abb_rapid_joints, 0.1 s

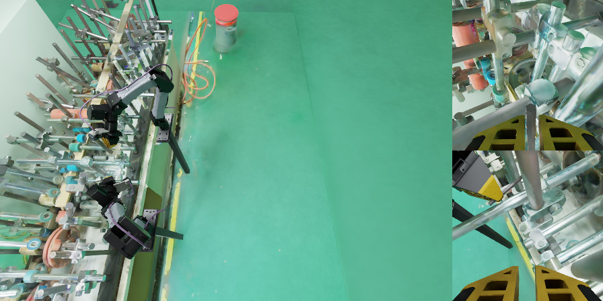R joints 34 63 50 -36 -28 -15, 206 -81 1065, 23 71 -67, 88 -45 -17, 7. L joints -38 62 18 11 21 110, 204 74 979, 40 -77 -50, -11 50 -86, 6. Camera -406 389 2034, 1 -42 -91, -100 -2 0
T_ROB_R: MoveAbsJ [33.6,63.3,50.1,-35.9,-27.7,-14.7], vmax, fine, tool0;
T_ROB_R: g_MoveTo 7.5;
T_ROB_L: MoveAbsJ [-38.1,61.6,17.9,11.2,21.1,110.4], vmax, fine, tool0;
T_ROB_L: g_MoveTo 5.8;

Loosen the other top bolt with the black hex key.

T_ROB_R: g_MoveTo 6.7;
T_ROB_L: MoveAbsJ [-34.4,62.0,18.6,8.9,27.4,115.8], vmax, fine, tool0;
T_ROB_L: g_MoveTo 0.0;
